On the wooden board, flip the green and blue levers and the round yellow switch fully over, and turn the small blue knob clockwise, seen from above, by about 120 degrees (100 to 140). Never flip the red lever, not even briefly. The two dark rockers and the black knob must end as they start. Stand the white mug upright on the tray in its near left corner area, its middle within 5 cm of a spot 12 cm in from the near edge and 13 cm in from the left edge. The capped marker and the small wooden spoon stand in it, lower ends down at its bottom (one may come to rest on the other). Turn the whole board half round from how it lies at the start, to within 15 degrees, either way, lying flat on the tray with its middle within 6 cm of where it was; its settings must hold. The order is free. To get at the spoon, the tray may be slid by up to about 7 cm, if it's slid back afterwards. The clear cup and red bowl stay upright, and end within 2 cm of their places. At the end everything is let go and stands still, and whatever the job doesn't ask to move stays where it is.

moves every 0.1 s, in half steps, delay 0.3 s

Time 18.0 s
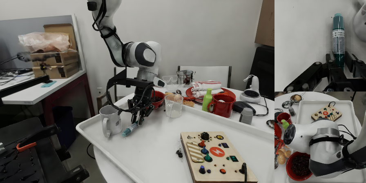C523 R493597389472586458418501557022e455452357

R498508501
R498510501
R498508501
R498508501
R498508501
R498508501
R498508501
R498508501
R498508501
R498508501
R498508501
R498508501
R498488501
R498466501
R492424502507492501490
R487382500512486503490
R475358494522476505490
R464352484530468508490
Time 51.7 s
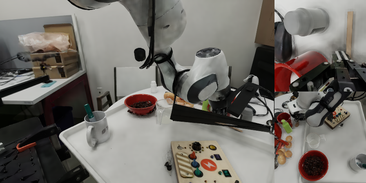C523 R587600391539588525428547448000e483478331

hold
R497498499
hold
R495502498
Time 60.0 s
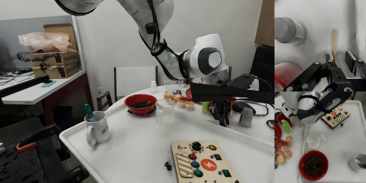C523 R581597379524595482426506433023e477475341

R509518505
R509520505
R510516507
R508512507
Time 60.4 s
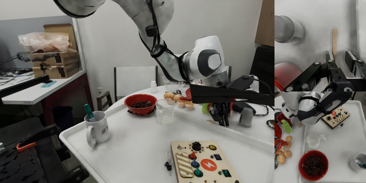C523 R581598379524595481426505433023e477477341

R508510507
R507508506
R507508506
R507508506
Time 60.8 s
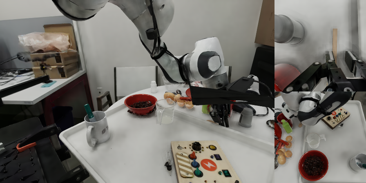C523 R581600379524595481426506433023e477478341

R506508504
R504506505
R502506504
R499506503
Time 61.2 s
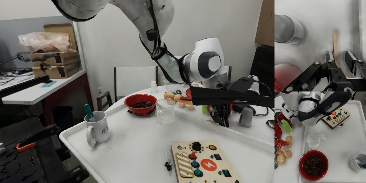C523 R582600379524595482426506433023e477479340

R499506503503498501477
R499506503503498501477
R498508501500500500480
R498506501500500500490
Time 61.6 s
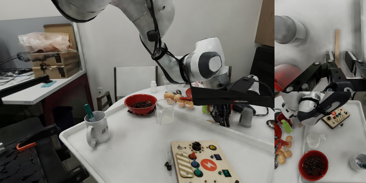C523 R582600379525595482426506433022e477479340

R498506501500500500492
R498506501500500500492
R498506501500500500492
R498506501
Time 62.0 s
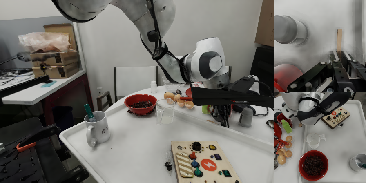C523 R583600379525595483427507432008e478479340

R498506501
R498506501
R497506499
R497506499
R497506499
R497506499
R497506499
R497506499
R497506499
R497506499
R497506499
R497496499
R497486499
R496468495
R495448494
R483406482
R471368470
R446338455
R440364457498502505492
R418362447497502508492
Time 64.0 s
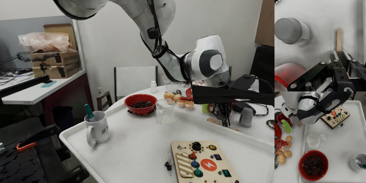C523 R584595380526595484427509432008e477473340

R400388450501500513492
R383404453506498517492
R373414459509496520492
R388432468508498518492
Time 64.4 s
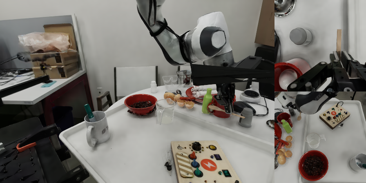C523 R581578376525596485427509432008e475455339

R383442477512498521492
R378452484515496524492
R371458487519496527492
R369460488520496528492
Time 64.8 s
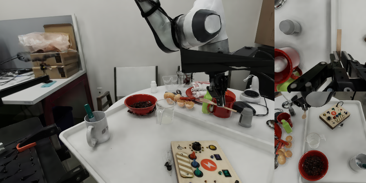C523 R569570374519598489429506430008e471441335

R366458487520496528492
R369458488520496528492
R366458487520494528492e472420434
R364460488520494528492
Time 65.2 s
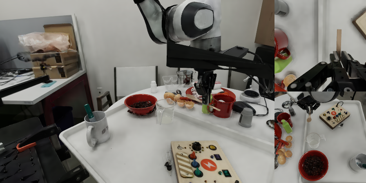C523 R557568375509600497430503428008e470433331

R365460485518494529492
R364460483518494529492
R363460484516494530492
R364460483516494530492
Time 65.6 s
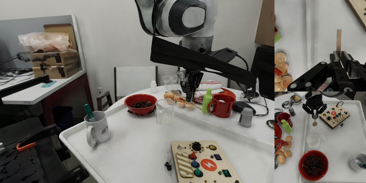C523 R540566377495599509433503426008e469426323

R364462483516494530492
R364462482516494530492
R365462481516492530492
R364462482514492531492
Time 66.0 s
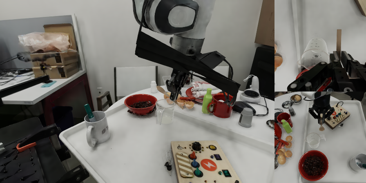C523 R528564378484597517435502424008e467421318

R364462482516492530492
R366462483515492528492
R366462483515492528492
R368464482516492530492
